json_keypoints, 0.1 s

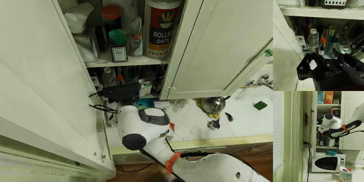R 687 113 543, 86 -28 -44, -31 -95 -1, 66. Camera 312 252 1088, 49 -29 -82, -51 -86 1
{"arm": {"points": [584.5, 145.9, 595.0, 700.7, 153.7, 543.1, 673.8, 71.8, 542.3]}}

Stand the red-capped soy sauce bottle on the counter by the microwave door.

{"arm": {"points": [591.2, 144.7, 601.1, 707.8, 153.3, 550.4, 682.1, 71.5, 550.0]}}
